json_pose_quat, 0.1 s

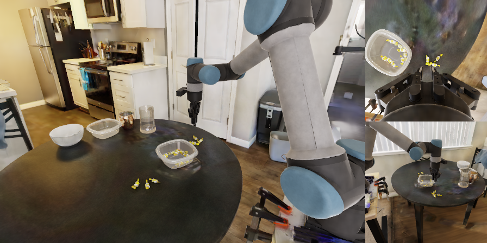R 608 -214 144, -1 1 -100, 23 -97 -1, 22. Camera 129 582 551, 52 -75 -41, -82 -57 -1
{"arm": {"position": [0.608, -0.214, 0.144], "rotation": [0.004, -0.993, -0.115, 0.004], "gripper": 0.022}}

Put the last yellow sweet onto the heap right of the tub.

{"arm": {"position": [0.609, -0.215, 0.155], "rotation": [0.001, -0.993, -0.115, 0.000]}}
